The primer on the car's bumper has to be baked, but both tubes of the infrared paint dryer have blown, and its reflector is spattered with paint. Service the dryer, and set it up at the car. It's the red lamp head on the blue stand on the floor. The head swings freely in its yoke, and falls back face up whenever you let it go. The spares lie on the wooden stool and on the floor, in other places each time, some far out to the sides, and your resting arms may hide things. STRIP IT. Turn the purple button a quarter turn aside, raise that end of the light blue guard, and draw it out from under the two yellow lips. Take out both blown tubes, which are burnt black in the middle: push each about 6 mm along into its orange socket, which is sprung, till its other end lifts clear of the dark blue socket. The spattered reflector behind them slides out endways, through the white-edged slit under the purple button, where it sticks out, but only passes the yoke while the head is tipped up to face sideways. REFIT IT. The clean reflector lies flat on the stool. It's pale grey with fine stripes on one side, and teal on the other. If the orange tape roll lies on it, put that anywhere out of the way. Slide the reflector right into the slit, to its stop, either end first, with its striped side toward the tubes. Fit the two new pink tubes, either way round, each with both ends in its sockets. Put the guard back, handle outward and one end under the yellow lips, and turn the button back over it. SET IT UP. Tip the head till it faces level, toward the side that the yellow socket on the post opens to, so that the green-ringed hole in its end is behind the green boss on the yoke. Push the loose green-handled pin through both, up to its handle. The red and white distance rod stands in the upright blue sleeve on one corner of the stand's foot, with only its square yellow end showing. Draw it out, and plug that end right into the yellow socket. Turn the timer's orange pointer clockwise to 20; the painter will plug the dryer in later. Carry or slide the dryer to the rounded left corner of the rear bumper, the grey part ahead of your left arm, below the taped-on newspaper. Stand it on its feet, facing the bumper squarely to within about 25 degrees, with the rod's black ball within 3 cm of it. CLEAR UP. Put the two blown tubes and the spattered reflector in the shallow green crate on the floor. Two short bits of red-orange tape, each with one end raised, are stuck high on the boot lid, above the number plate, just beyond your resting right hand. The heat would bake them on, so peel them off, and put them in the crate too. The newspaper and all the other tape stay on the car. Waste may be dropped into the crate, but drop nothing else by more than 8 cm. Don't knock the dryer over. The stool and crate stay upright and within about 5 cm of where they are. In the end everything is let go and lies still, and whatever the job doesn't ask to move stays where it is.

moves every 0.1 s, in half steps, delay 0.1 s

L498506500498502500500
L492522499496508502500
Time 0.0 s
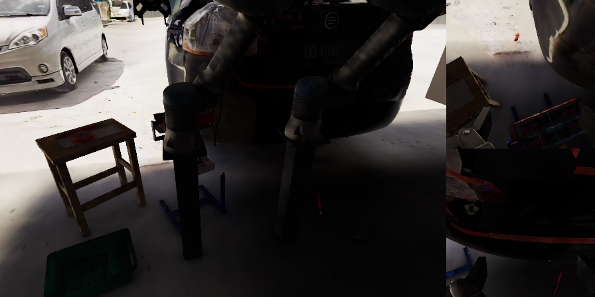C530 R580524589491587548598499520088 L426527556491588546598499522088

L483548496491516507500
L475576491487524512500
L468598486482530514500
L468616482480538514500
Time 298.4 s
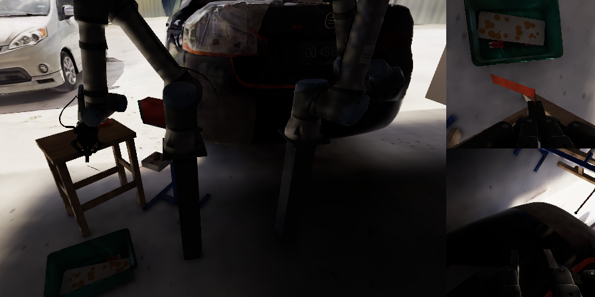C530 R623615545431559542429435474027 L348662484489596474410479461002

L430698351521456493498
L455700352524458495498
L482694361522460495498
L501684373520464498498
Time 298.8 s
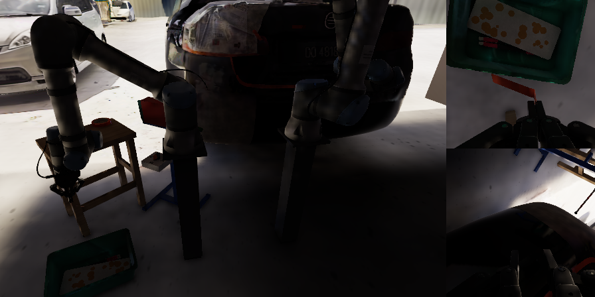C530 R623615545431559542429435474027 L336697458498599486424489436002

L517666389518466498498
L526646408516470500498
L528620430512476501498
L524590451508482501498
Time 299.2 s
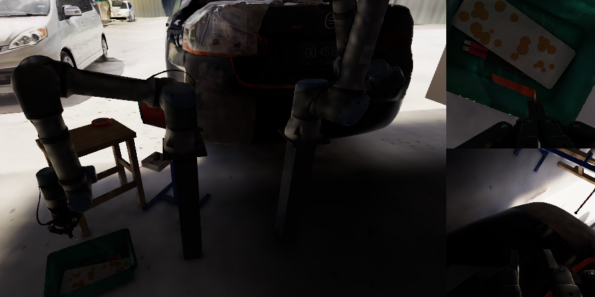C530 R623615545431559542429435474027 L339729437501600498440498420002

L517554472506490501498
L509522489504494502498
L502506498
hold
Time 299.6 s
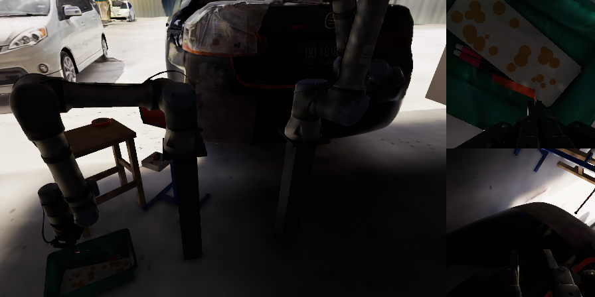C530 R623615545431559542429435474027 L341735434500600500444500417002

hold
hold
hold
L500500500500500500528
L500500500500500500528
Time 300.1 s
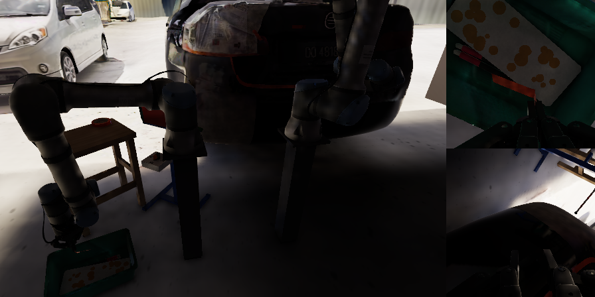C530 R623615545431559542429435474027 L341735434500600500444500417002

L500500500500500500528
L500500500500500500516
hold
hold
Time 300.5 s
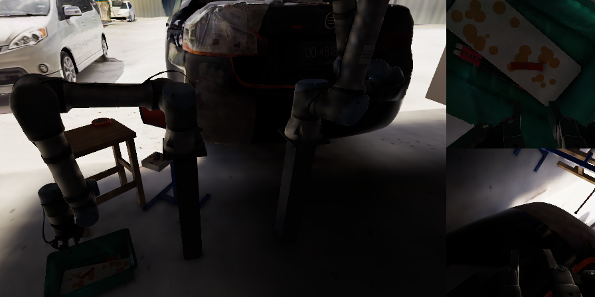C530 R623615545431559542429435474027 L341735434500600500444500417030

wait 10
L498494502
L489478505500504498500
L477452513502508498500
L462420521504512498500
L457394531506516497500
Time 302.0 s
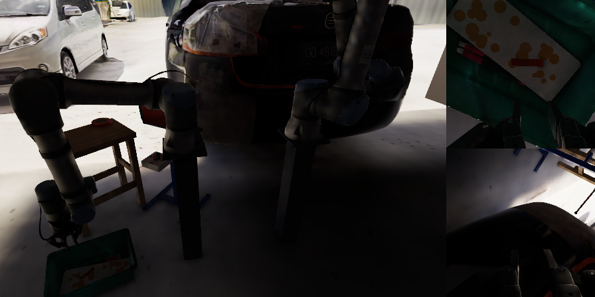C530 R623615545431559542429435474027 L338729436501600502441502419030

L453370542507518495500
L456348553509522493500
L464328567509524493500
L477312581509526493500
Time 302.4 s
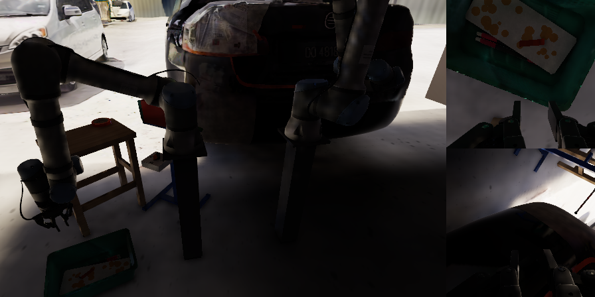C530 R623615545431559542429435474027 L332708443506600506433508426030

L493302593509526493500
L512296603511528493500
L533294611513528492500
L556294616513530492500
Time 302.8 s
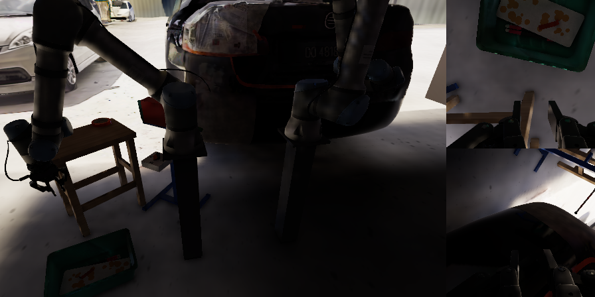C530 R623615545431559542429435474027 L332673460512599511422517439030

L576300618511528493500
L596310616511528493500
L612326610511526491500
L623342602511526491500
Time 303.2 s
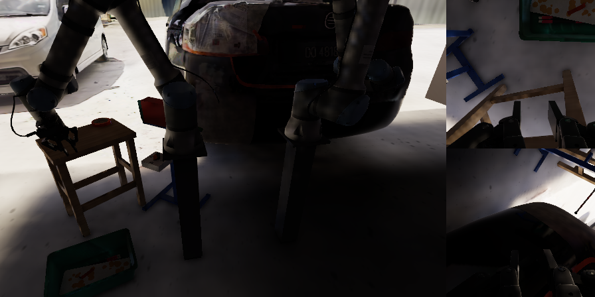C530 R623615545431559542429435474027 L346638481520597516414525455030

L628362594509524491500
L626380582507522493500
L621400568507520493500
L609418554507516495500
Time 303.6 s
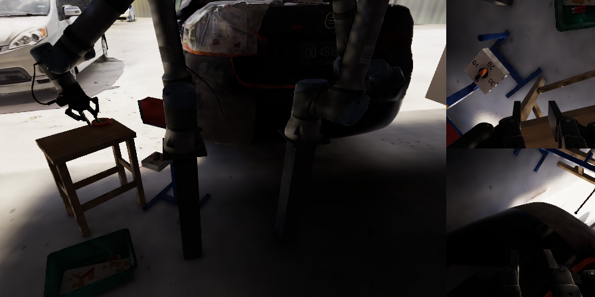C530 R623615545431559542429435474027 L372612499529594518410533471030

L591438542505512495500
L568456530504510498500
L543476519502508498500
L519490508
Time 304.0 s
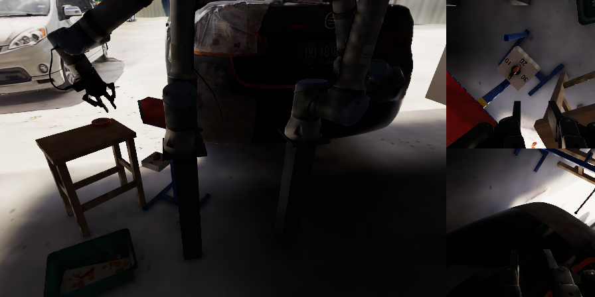C530 R623615545431559542429435474027 L384603505532593519409536477030

L506498503
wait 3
L502498502
L503496510500506502500
L505492524498514504500
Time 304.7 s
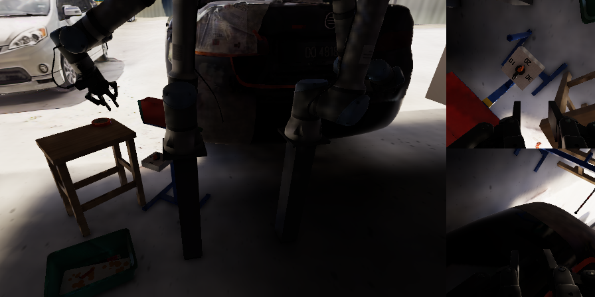C530 R623615545431559542429435474027 L386602506533593518409536479030

L508488537499526506500
L510484547497534508500
L515480559497542510500
L521476572497548510500
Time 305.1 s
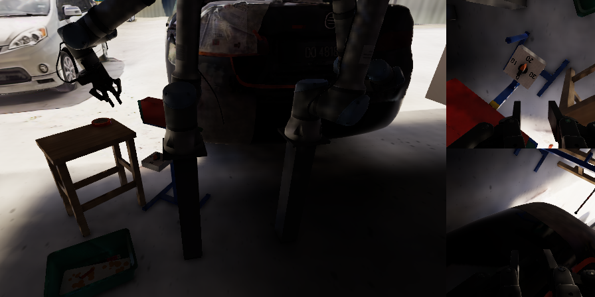C530 R623615545431559542429435474027 L388600514531594511405532496030

L528472583497554512500
L535468593497560512500
L546466599498566514500
L557460606498572516500
